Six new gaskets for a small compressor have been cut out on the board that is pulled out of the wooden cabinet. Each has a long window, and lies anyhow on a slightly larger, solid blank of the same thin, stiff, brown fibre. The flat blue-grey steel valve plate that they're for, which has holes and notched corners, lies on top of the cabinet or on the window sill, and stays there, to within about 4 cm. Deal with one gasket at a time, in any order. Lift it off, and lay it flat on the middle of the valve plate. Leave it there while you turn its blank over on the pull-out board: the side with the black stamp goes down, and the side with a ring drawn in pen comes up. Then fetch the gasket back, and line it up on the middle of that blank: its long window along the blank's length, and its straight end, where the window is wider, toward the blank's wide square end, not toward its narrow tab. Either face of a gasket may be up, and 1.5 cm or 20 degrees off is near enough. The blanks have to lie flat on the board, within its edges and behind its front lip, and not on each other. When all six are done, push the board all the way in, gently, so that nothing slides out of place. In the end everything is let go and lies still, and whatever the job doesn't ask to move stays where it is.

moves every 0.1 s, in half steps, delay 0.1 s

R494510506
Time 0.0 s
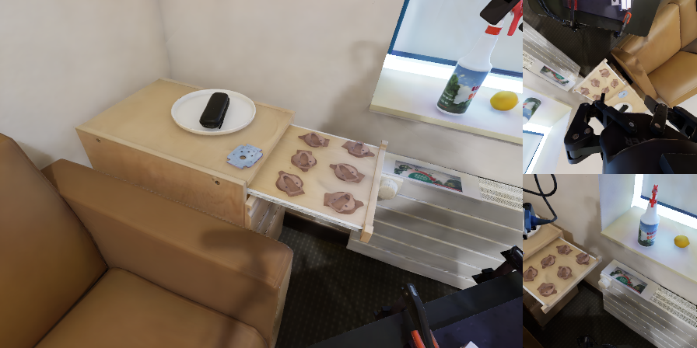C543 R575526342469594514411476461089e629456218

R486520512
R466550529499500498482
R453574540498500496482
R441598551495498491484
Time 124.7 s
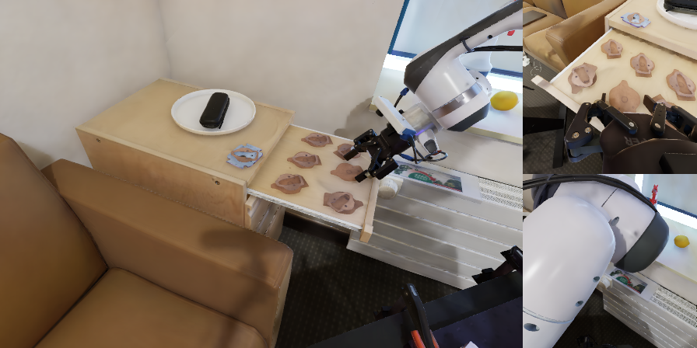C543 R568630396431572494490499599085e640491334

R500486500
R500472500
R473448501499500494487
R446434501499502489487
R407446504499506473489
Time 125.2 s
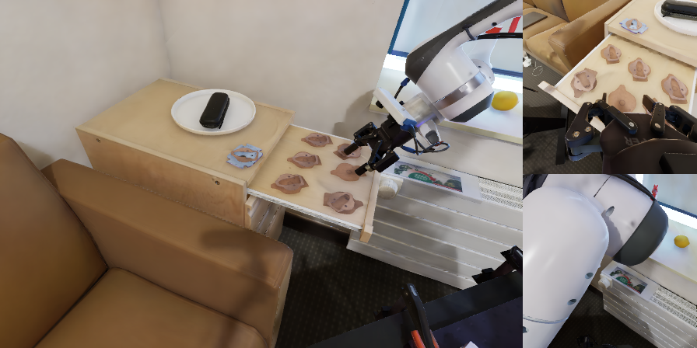C543 R563621397434575493490500600073e632484332

R385466504499508460500
R369486504500510453500
R375492507500510453500
R435500510501506472500
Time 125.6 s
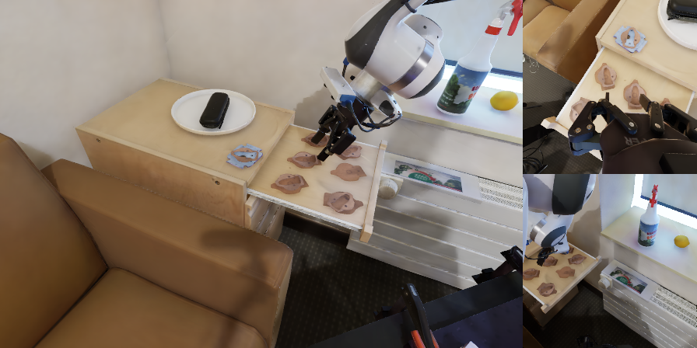C543 R539615397455589497496502600072e608474331

R443506512499506473500
R476506510500506482500
R412498508502506470500e382514470
R386502502503510462500
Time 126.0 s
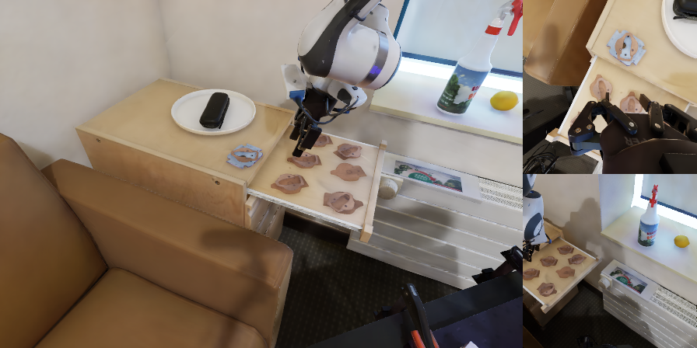C543 R526615399472596499501502600072e586474327

R373506513503510451500
R382514513504508464500
R424524520501506477500
R469528523500504491500
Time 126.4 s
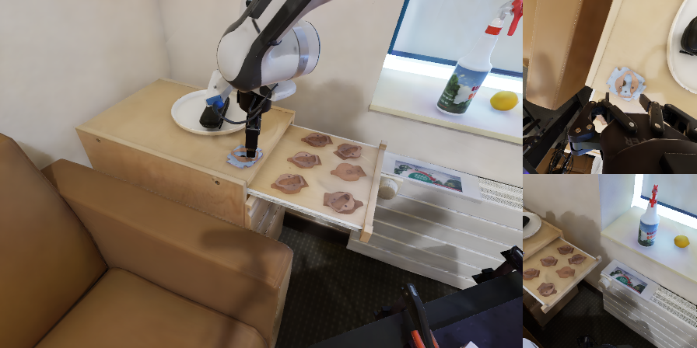C543 R500617400499600502507498600072e561484320

R477526508
R489518497
R498508501
R502500504
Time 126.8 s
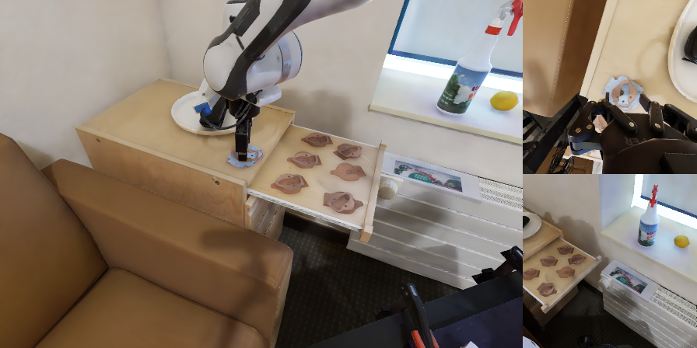C543 R497620401501600502508498600072e558490321

hold
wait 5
R500506500
R500512500500504500500
R498516501
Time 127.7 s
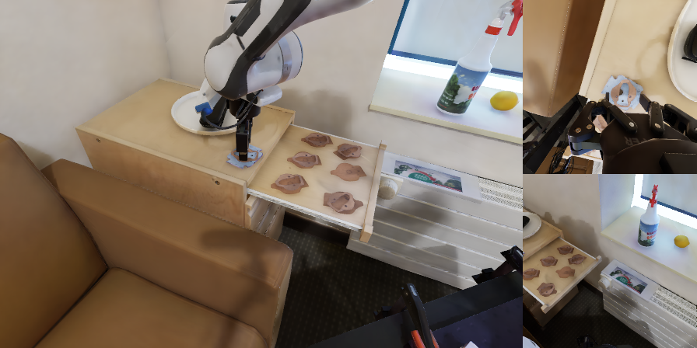C543 R497621400501600501509499600072e558491321

R496514502
R498512501
R498510501
R498506501
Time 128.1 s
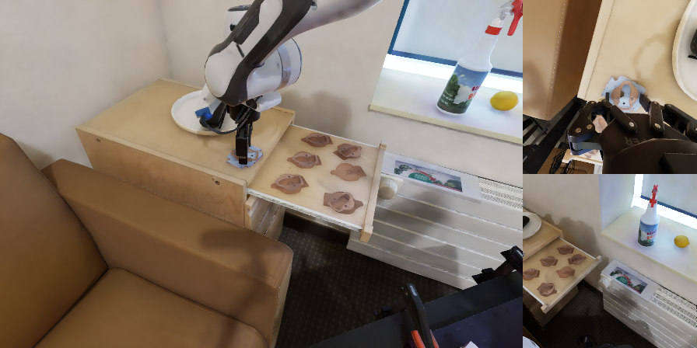C543 R497623400501600501509498600072e557493321

R498504501
R498502501500500500473
R498502501500500500473
R499500503500500500475
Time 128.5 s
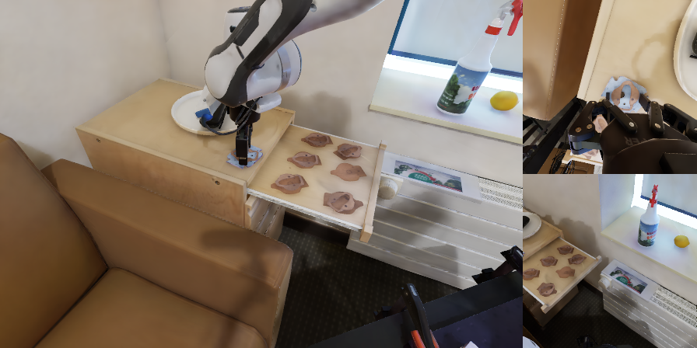C543 R497623401501600501509499600062e557493322

R500504500500500500483
R500504500500500500483
R500504500500500500483
R500504500
R500504500
R500504500
R500504500
R500504500
R500504500
R500504500
R500504500
R500504500
R500504500
R500504500
R500504500
R504494500
R509484500
R545474499
R576468498500496500490
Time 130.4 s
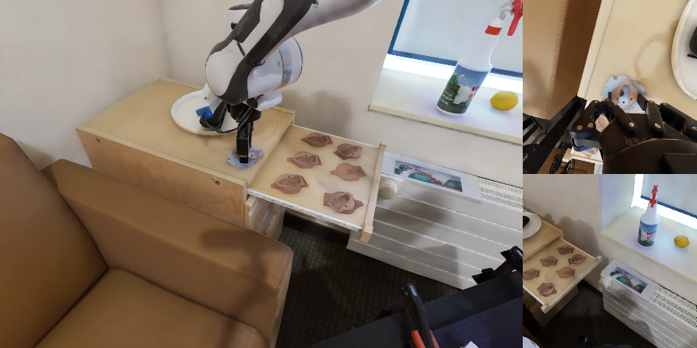C543 R500621401501600501509499600062e560489321

R612476493500490500490
R621486490500488500490
R623494489501486502490
R622496492501486502490
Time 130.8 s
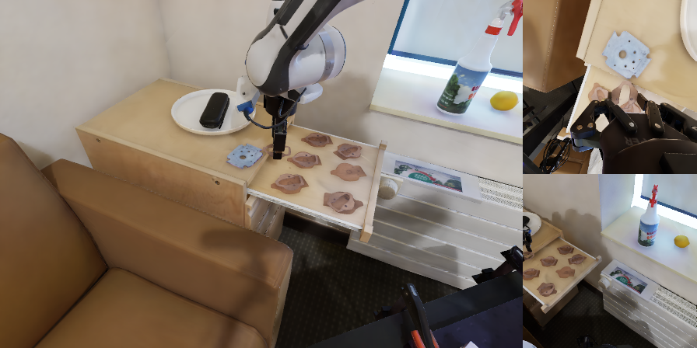C543 R525618400501600501501499600062e569478321

R622498492501486502490
R622502492500486500490
R620508491500488500490
R618514492501488502490
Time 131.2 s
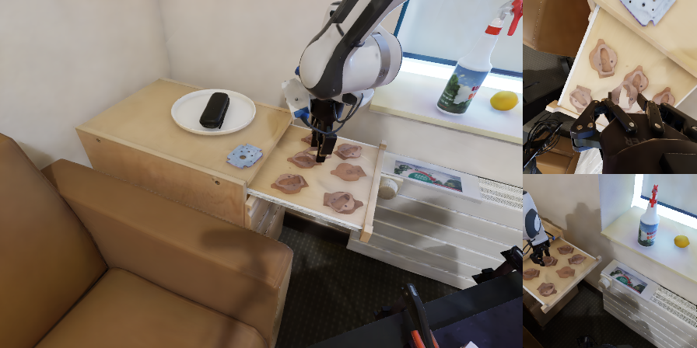C543 R552620398501600501492499600062e580472323

R595526495501488502490
R574536495501492502490e520510517
R538538498e499520516
R517536498
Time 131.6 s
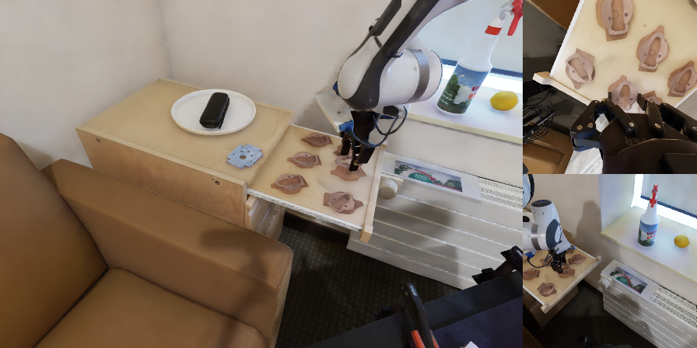C543 R569627397500600501486499599062e586472326

R503524501
R502518504
R500514504
R499512503
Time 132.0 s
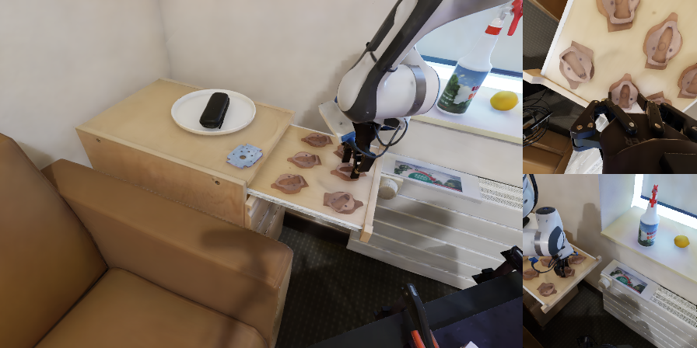C543 R569631397500600501486499599062e585475328

R496504502500498500514
R498498501500498500509
R498496501500500500509
hold
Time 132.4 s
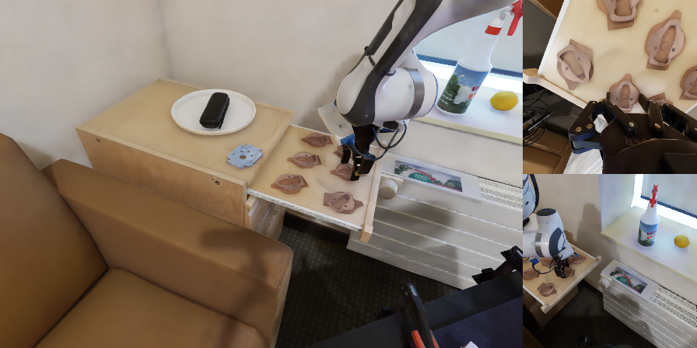C543 R569632397500600501485499599070e585476329

hold
hold
hold
hold
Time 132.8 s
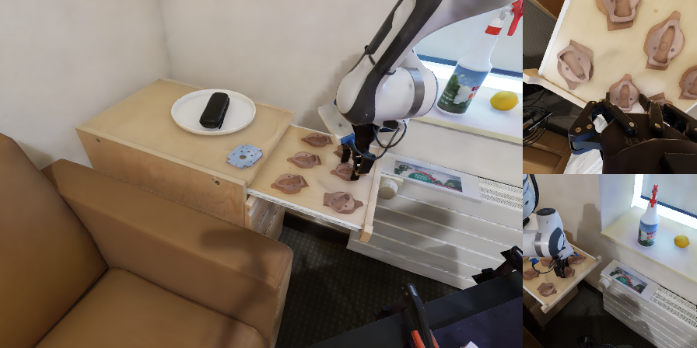C543 R569632397500600501485499599070e585475328

hold
R499486498
R498472496
R489462470500480500500
R482464444500464500500
R469484412500450500500
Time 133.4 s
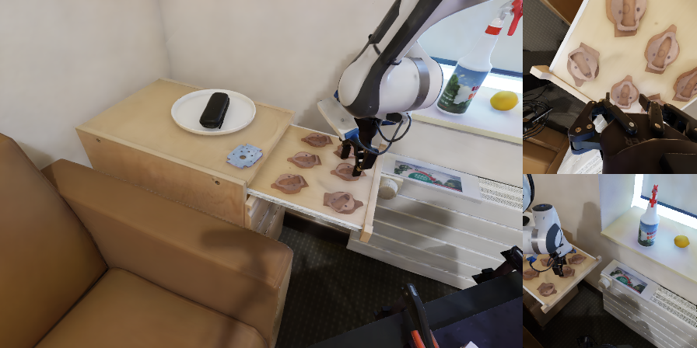C543 R566625391500600500472500596070e585470324

R464498402502438499500
R466510410503444501500
R472510426501456502500
R487512457501476502500
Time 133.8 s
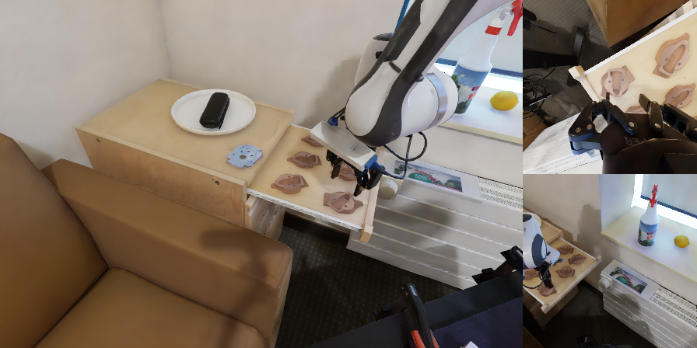C543 R560626374500600501439499579070e584465320

R491516475500490500500
R495512491
R497506499
R501500506
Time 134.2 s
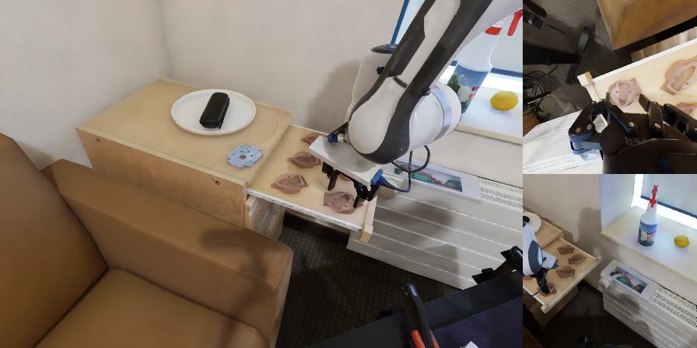C543 R558628369500600500433499574070e583465319

hold
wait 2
R503508501
R503516501
R501520502
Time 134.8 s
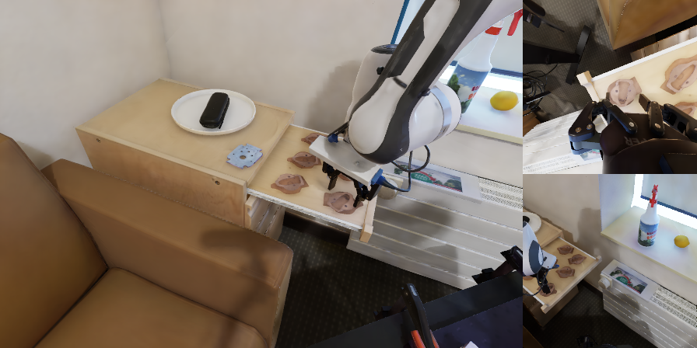C543 R558629369500600501433499574070e583466320

R499518503
R499514503
R499512503
R499508503
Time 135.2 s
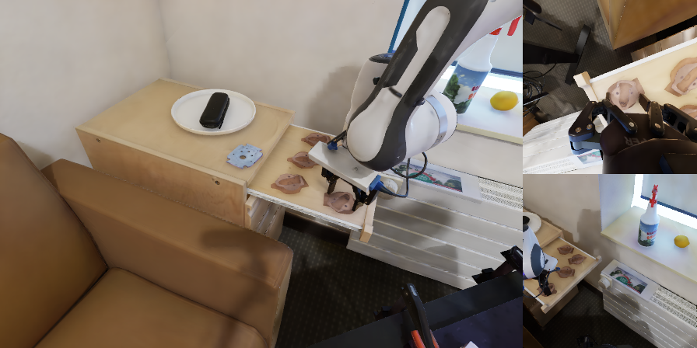C543 R558632369499600501433499574070e582468322

R501504502
R501502502500500500474
R501502502500500500474
R501502502500500500476
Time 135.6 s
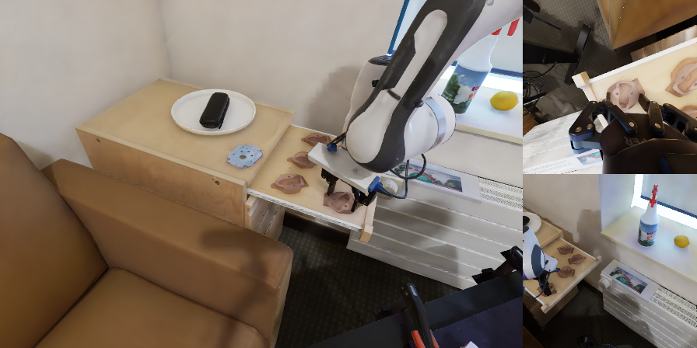C543 R558632370499600501433499574062e582469322

R504506498500500500483
R504506498500500500483
R502506499500500500483
R502506499
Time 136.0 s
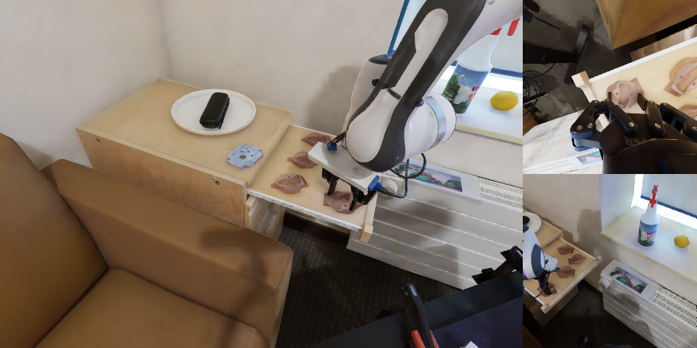C543 R558632370499600501433499574062e582468322

R504506498
R504506498
R502506499
R502492499
R502480499
R482450509500506500490
R462428518500512500490
R423434534497526499490
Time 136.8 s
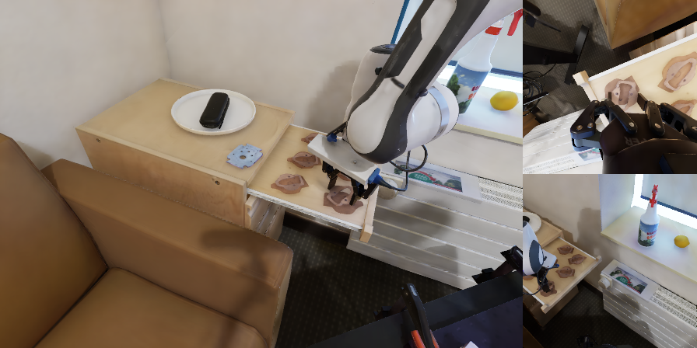C543 R556626371499600502435498576062e582466319

R401452543497540499490
R388472557499546498490
R390478558499546498490
R391482560499546498490
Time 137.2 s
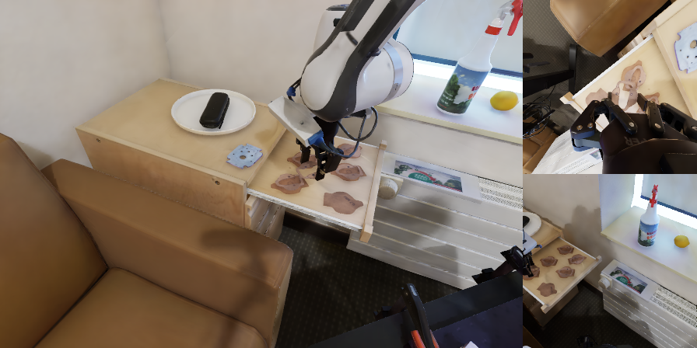C543 R535616381500600501460498592062e575465314

R390484561500546500490
R390490561500544500490
R388496557499544498490
R407510551499536498490e442576510
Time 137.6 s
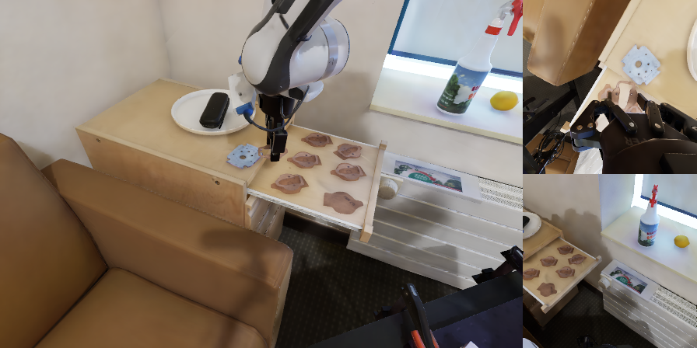C543 R509613394500600502498498600062e563477316

R421522544499526498490
R453534527500514500490
R473536517
R492528506
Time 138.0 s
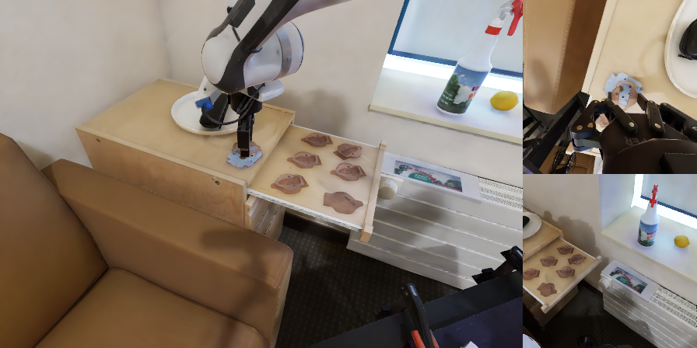C543 R498618400501600502509498600062e556488318

R494520501
R496514500
R496512500
R496506500498502501514
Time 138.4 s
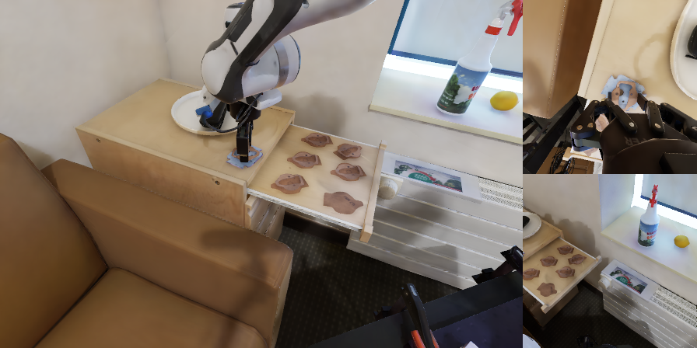C543 R498623401502600502509498600062e555492319

R496500500498502501509
R497496499498502501509
hold
hold
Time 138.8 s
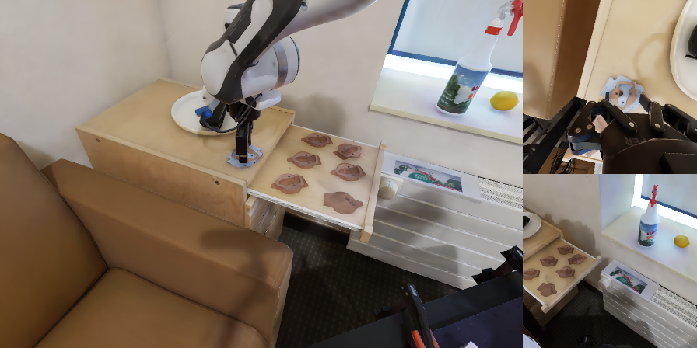C543 R498623401501600502510498599070e555493319

hold
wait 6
R509490495
R516482492
R552478475501502502515
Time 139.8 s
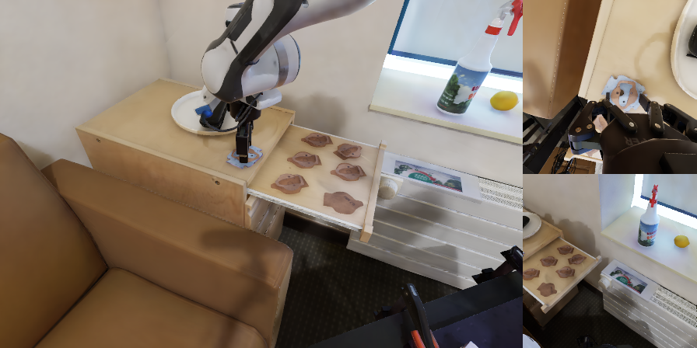C543 R499621400501600501510499599070e557489318

R582486459503502501515
R614496442502504499512
R620500436502508499500
R621506438501508502500
